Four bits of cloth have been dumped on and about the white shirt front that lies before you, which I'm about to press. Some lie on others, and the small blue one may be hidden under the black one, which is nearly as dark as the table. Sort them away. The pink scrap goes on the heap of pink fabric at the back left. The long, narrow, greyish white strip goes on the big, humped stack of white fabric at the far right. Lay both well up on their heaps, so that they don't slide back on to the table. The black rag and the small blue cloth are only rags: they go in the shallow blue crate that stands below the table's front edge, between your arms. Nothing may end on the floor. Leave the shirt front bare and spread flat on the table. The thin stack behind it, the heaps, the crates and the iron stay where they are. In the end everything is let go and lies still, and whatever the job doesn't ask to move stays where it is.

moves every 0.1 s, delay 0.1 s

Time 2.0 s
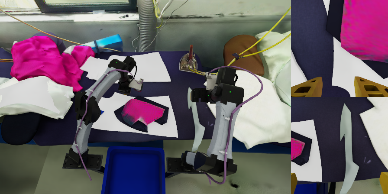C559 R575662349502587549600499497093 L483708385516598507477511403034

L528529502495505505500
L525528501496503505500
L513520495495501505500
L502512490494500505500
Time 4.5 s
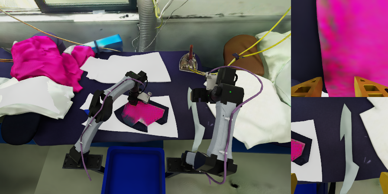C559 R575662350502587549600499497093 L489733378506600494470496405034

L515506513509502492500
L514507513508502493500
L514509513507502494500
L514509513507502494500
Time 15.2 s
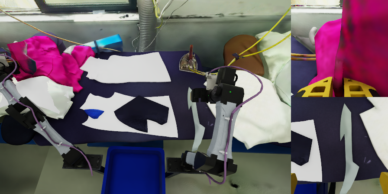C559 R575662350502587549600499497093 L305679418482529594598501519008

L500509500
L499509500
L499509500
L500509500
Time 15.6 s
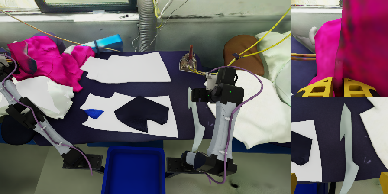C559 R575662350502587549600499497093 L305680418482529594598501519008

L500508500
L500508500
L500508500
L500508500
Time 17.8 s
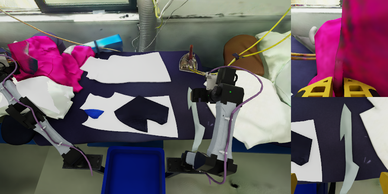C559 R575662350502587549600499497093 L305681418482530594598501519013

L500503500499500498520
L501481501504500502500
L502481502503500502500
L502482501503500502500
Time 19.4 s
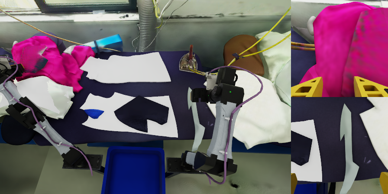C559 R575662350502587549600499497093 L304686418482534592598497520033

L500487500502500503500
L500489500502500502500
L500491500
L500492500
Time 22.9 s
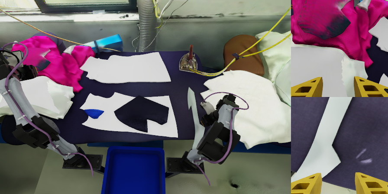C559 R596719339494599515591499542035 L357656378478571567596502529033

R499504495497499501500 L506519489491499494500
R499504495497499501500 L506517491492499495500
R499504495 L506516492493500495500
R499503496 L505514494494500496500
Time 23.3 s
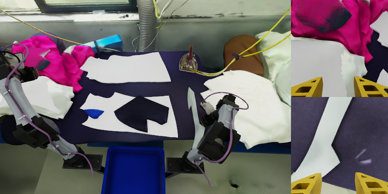C559 R596719339494599513590500543035 L358658376479575563595501531033

R499501496 L504511497496500497500
R499501498 L502509499497500498500
R499500498 L501507500
R499500498 L501504501
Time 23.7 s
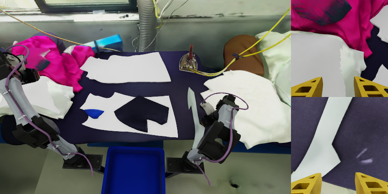C559 R597720338494599513590500543035 L359660375480577561595500531033

R499500498 L500502502
R498500498 L500501502
R498500498
R498500498
R498500498
R498500498
hold
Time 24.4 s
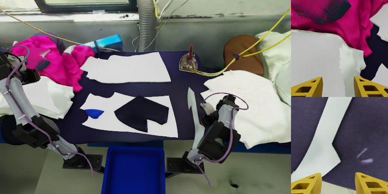C559 R597720338494599513590500543035 L359660375481577561595500531033

hold
hold
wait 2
R498509502500498500500
R497519502500497500500
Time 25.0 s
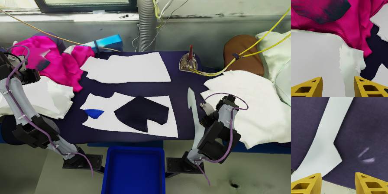C559 R596720337493599512590501543035 L359660375481577561595500531033

R496529504501495500500
R499535510503494498500
R502531515505494497500
R505526518507495496500
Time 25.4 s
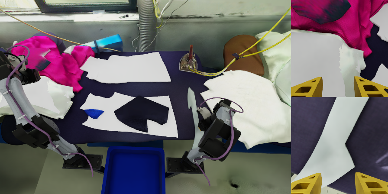C559 R593731334489599506589507545035 L359660375481577561595500531033

R507520519508496495500
R507518517507497496500
R506514516506497496500
R505515515506497497500
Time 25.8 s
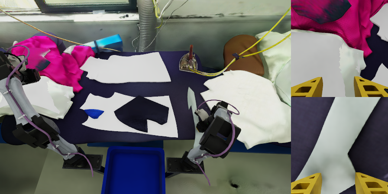C559 R593735335490599507588506546034 L359661375481577561595500531033

R505515514505497497500
R505515514505497497500
R505515514505497497500
R505515514505497497500
R505515514505497497500
R505516514505497497500
R505516514505497497500
R505516514505497497500
R505516514505497497466
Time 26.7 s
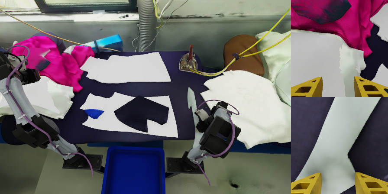C559 R593735335490599507588506547034 L359661375481577561595500531033

R505516514505497497466
R503516513504497498486
R502516510503497499500
R501515509503497499500
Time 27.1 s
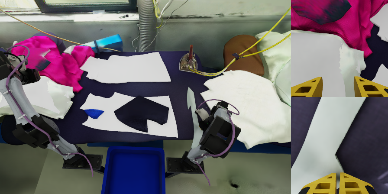C559 R594735336492599509588503547000 L359661375481577561595500531033

R501515509503497499500
R501513509503497499500
R501511509503498499500
R501504509503498499500
R501497509503498499500
R501486509503498499500
R502476511504498499500
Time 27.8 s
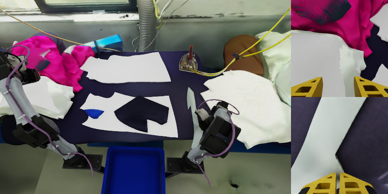C559 R594735336492599509588503547000 L359661375480577561595500531033

R502462511504498499500
R502451511504498498500
R500449509504498498500
R498453505503498499500
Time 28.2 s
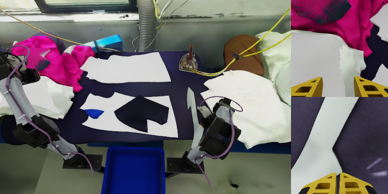C559 R596725338493599511588501547000 L359661375480577561595500531033

R496468501
R496480501
R497486502
R499487505503498499500
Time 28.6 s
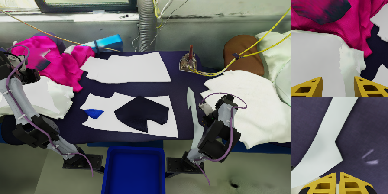C559 R594720337491599508588504547000 L359661375480577561595500531033

R501487507504498498500
R501487508505498498500
R501489508505498498500
R500492506504498499500
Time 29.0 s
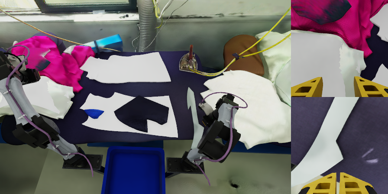C559 R595718338493599511588501548000 L359661375480577561595500531033

R500496504
R499499502
hold
hold
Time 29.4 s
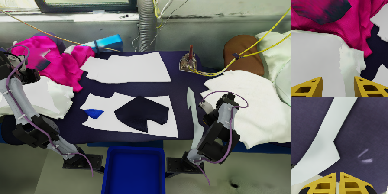C559 R595717338493599511587500549000 L359661375480577561595500531033

hold
R496501500501504501514
R494502499502508501507
R490503497503515501508
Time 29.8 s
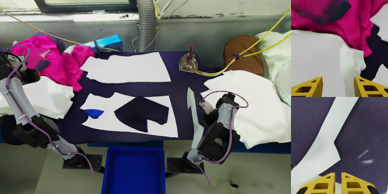C559 R594716339493599513587500548010 L359661375480577561595500531033

R485506494504522502500
R482509493506529502514
R482510496508535501511
R483509498509537501514
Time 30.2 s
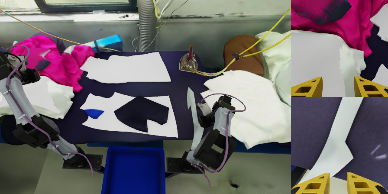C559 R586717334494598517597501526023 L359661375480577561595500531033

R486509501509537501509
R492508503508533500509
R496508504507529500505
R503506505505521498500
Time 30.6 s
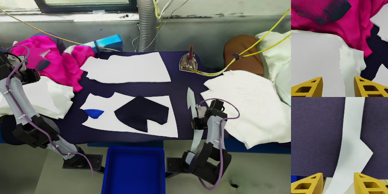C559 R580718333496597524600504500034 L359661375480577561595500531033

R508506505504514497500
R510506506503509496500
R510506505502507496500
R510506504502506496500
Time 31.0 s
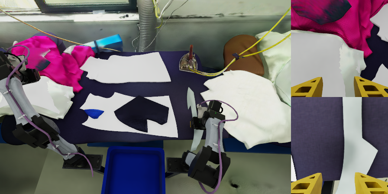C559 R580718333497597526600505494034 L359661375480577561595500531033

R509506504501505496500
R508504504501504496500
R507502503501502497500
R505502502
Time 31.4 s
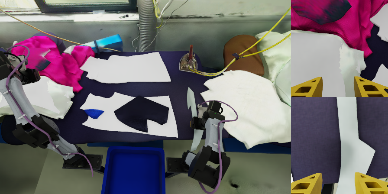C559 R582719334501596527599502490034 L359661375480577561595500531033

R502502501
hold
hold
hold
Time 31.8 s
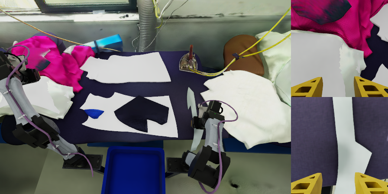C559 R582719334502596528599501490034 L359661375480577561595500531033

hold
hold
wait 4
R500509502
R502519504
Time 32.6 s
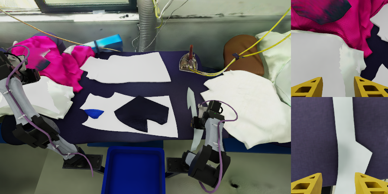C559 R582721334501596526599502490034 L359661375480577561595500531033

R503529506
R504533509
R505529512503499498500
R505523513505499498500
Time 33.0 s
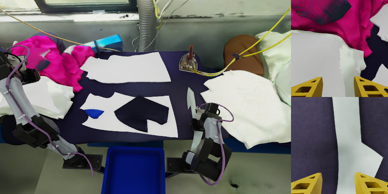C559 R582731334499597523599503490034 L359661375480577561595500531033

R505518511505499498500
R504515509505499498500
R503512508504499498500
R502513505503499499500
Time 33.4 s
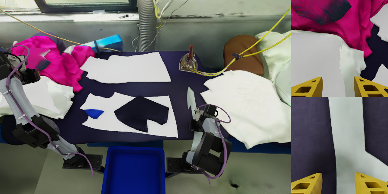C559 R583734337501596527599501490034 L359661375480577561595500531033

R501514502
R499514499
R499514497
R498514496
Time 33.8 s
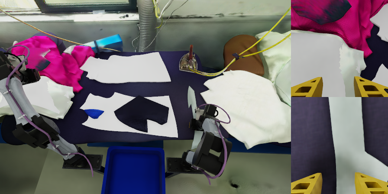C559 R584735338503595530599500490034 L359661375480577561595500531033

R498514495
R498513495
R498513495
R498514495497499501500
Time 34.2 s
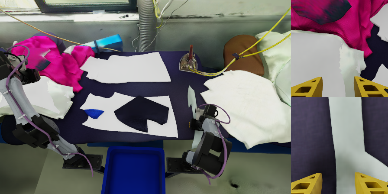C559 R584735338503595530599500490034 L359661375480577561595500531033

R498513494497499501466
R497513494497499501466
R494512490496499502485
R494513488495499503491
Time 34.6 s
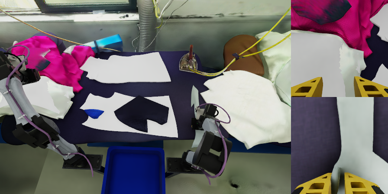C559 R585734340504595532599499490009 L359661375480577561595500531033

R494513488494499503492
R493513488494499503492
R493511488494499503492
R494509487494499503492
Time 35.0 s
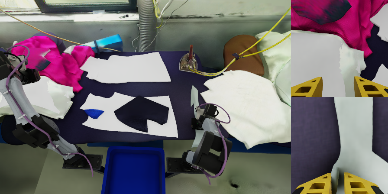C559 R585734340504595532599499490009 L359661375480577561595500531033

R494502487494500503492
R494495487494499503492
R494484489495499503492
R494474489495499502492
R495461491496499502493
